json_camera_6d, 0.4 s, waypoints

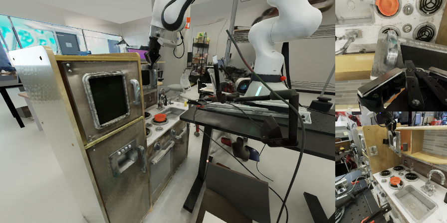R -109 -279 769, -27 80 53, -57 31 -76, 1. Camera 428, 0 -92 -38
{"arm": {"position": [-0.109, -0.279, 0.769], "rotation": [0.778, 0.510, -0.368, -0.566, 0.314, -0.762], "gripper": 0.001}}

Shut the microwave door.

{"arm": {"position": [-0.165, -0.288, 0.800], "rotation": [0.777, 0.529, -0.341, -0.556, 0.320, -0.767], "gripper": 0.000}}
